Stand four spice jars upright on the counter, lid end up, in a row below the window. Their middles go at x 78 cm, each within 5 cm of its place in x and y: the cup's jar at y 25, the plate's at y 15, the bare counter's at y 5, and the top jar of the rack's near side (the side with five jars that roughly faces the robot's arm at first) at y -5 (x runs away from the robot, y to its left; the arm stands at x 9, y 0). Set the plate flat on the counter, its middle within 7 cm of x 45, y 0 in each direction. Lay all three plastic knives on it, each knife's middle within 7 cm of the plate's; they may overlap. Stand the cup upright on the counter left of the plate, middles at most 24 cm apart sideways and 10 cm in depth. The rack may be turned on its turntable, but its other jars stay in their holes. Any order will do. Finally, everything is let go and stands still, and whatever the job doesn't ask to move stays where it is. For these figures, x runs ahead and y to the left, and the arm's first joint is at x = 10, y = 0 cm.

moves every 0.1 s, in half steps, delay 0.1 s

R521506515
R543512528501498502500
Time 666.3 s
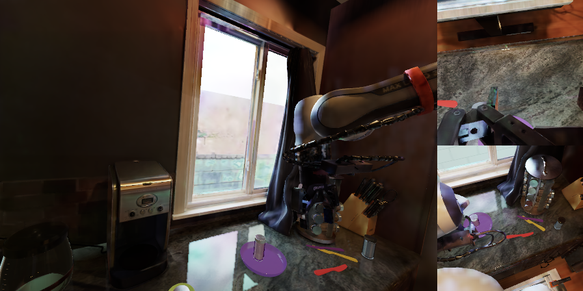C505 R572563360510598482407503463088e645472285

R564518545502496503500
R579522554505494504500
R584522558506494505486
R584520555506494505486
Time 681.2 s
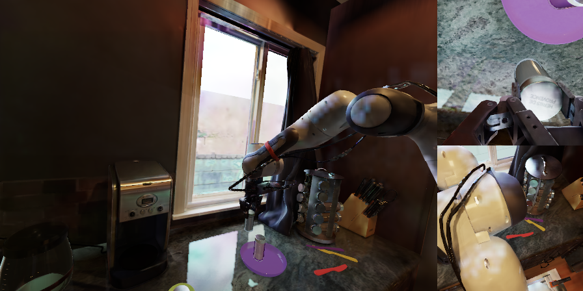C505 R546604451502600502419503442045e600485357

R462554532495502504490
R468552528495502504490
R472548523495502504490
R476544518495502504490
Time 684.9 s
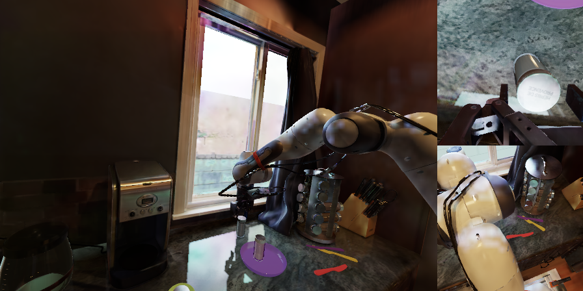C505 R538613460499600501418500442068e594496365

R533434422496518495500
R538454406496522495500
R542468398496522495506
R545474398499524496506
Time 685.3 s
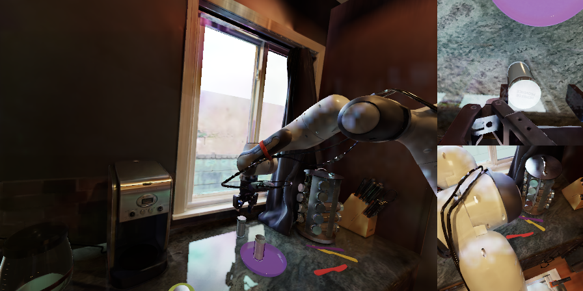C505 R541603452498600500415498448068e599487358

R546476403501524494506
R547476407502526496500
R548478409504526495500
R546478413504524495500
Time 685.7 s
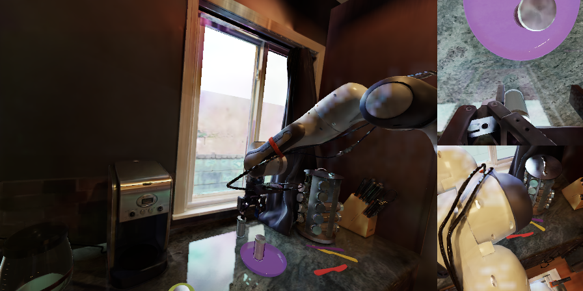C505 R545601438498600498409497458074e604480350

R538482436504518495500
R532484445505516496500
R529488455505516496500
R527490459505516496500
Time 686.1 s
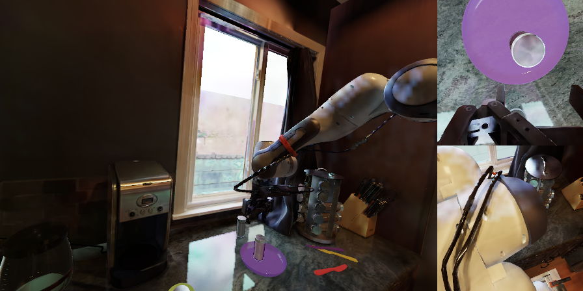C505 R550599427498600498406498465074e609474342

R526490464504514495500
R520496473504512495500
R516502484505508496500
R511506492505508496500
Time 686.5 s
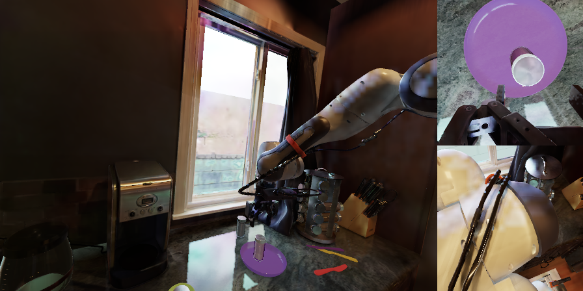C505 R552599422499600498405498470074e611472339

R511510495505506496500
R509510496504506495500
R509508496504506495500
R504504499505506496500
